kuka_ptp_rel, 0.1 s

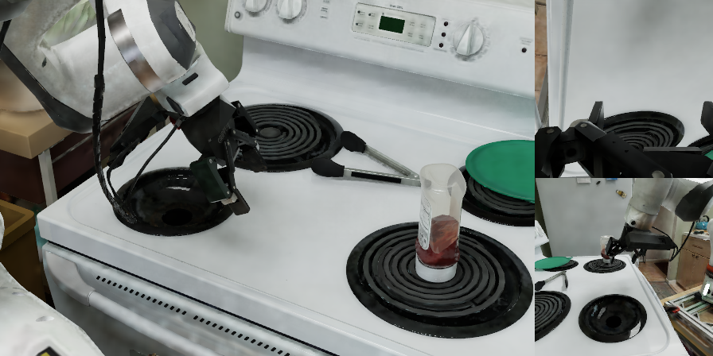R joints 61 -13 24 -145 -34 136 115, 460 -123 94, 8 -46 -88, 99 -7 13, 87. Camera -429 -316 687, 83 16 -53, 19 -98 0

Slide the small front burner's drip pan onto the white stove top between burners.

PTP_REL {A1 0.48, A2 0.85, A3 0.56, A4 0.57, A5 2.18, A6 0.07, A7 1.25}
